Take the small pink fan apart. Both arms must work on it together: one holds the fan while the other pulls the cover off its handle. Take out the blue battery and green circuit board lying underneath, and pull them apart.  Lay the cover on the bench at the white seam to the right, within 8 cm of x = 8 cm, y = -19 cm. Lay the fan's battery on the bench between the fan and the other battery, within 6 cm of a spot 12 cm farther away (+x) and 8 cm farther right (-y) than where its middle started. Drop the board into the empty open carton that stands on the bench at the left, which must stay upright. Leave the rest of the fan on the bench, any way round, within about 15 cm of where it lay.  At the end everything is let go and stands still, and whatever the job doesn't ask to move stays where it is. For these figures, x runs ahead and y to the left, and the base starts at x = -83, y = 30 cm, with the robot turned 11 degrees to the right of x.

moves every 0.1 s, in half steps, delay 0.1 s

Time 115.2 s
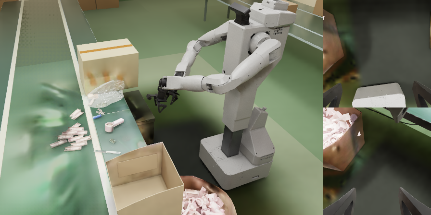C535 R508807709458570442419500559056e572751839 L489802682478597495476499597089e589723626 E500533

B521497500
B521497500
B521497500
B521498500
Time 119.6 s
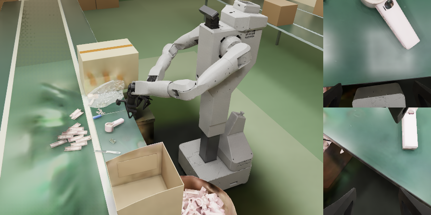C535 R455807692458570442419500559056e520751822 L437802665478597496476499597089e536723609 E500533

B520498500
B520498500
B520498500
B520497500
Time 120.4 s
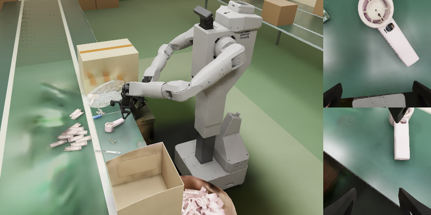C535 R446807689458570442419500559056e510751819 L428802662478597496476499597089e527723606 E500533

B521498500
B520498500
B520497500
B520497500
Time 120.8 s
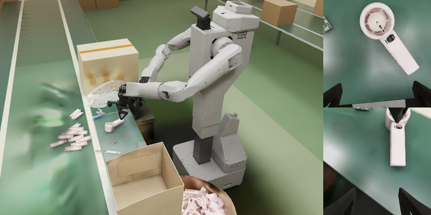C535 R441807687458570442419500559056e505751817 L423802660478597496476499597089e522723605 E500533

B520497500
B520497500
B520498500
B520498500
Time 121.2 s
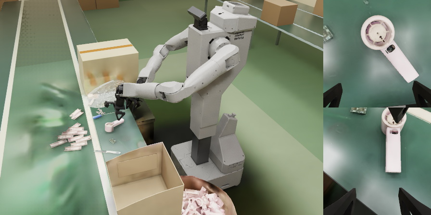C535 R436807686458570442419500559056e500751816 L418802659478597496476499597089e517723603 E500533

B520498500
B521498500
B521497500
B521497500
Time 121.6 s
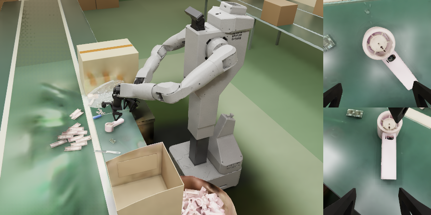C535 R432807684458570442419500559056e496751814 L413802657478597496476499597089e513723601 E500533

B520497500
B520497500
B520498500
B520498500
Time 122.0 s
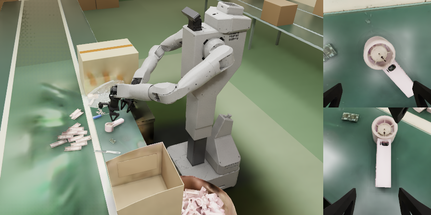C535 R427807683458570442419500559056e491751813 L409802656478597496476499597089e508723600 E500533

B520498500
B520498500
B515498500
B511498500
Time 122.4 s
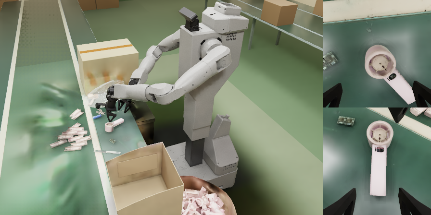C535 R422807681458570442419500559056e487751811 L404802654478597496476499597089e503723598 E500533

B506498500
hold
hold
hold
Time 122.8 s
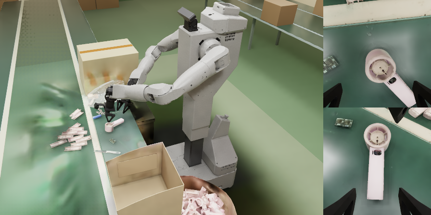C535 R420807681458570442419500559056e485751811 L402802654478597496476499597089e502723598 E500533

hold
R501504498500502500494 L501510503500496500500
R499510497500502500495 L504522506500492500500
R500516494 L507536509501486498500
R499518491497500501500 L510546513499484497500
R503520493 L511546515499486497500
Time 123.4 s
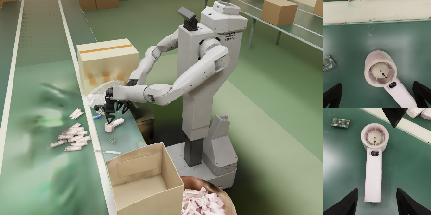C535 R419809680456569443420499560050e485752810 L402807653478597494470499595089e502725600 E500533

R501522492497502501500 L507540516501486498500
R502526490 L501542507501486498495
R504528491 L499542502499488497495
R505518493 L499528502499492497500
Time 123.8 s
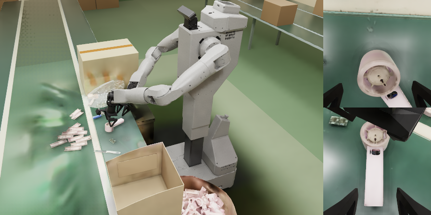C535 R419813679455568442420500561050e486752808 L403815655480598492461499592085e502728604 E500533

R500508496 L498520506500494500500
R500508496497500501500 L497518501500494500500
R500508496 L496520499
R501510496 L498518499501496498500
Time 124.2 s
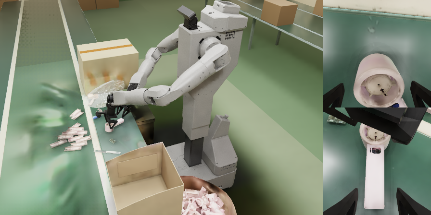C535 R419815678455568442421500561050e486754807 L403820655480598491458500591084e501731608 E500533

R504508495 L497512501
R503506497 L499512502500496500500e506520513
R503506497 L497514501e507524514
R503508497 L502520501501496498500
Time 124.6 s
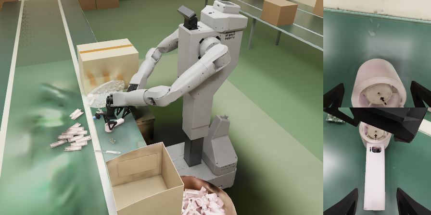C535 R419817678455567442421500561050e486754806 L401821654480597491455499589084e501733610 E500533

R503504497 L506516500499498497460
R503502497 L505506504501500498460
L500498504500500500460
L500498500500500500460
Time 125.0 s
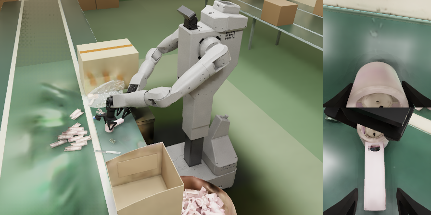C535 R419818678455568442421500561050e486754806 L401824654481598490454500589060e502735611 E500533

L501498503500500500460
L501498503500500500460
hold
hold
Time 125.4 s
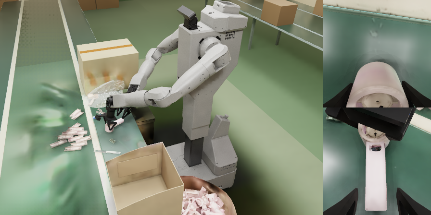C535 R419818678455567441421500561050e486755806 L401824654481598490454500589060e502735611 E500533

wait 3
R496504494
R493512486499498502500
R490518481
R491516479500496500500
R488508482
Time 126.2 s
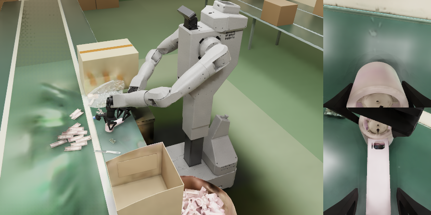C535 R419822676456568441420500560050e486756803 L402824654481598490454500589060e502735611 E500533

R486502488
R490498494499500502460
R497498497498500499460
R498496499500500500463
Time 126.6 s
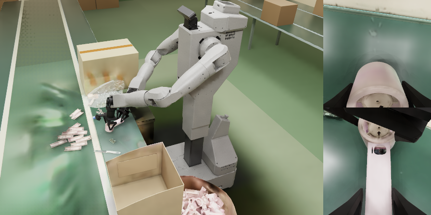C535 R417823674456567440419500559035e485757801 L402824654481598490454500589060e502735611 E500533

R499496497500500500469
R498496499500500500469
R499496497500500500469
R500492500
R500486500
R499482502
R501480503
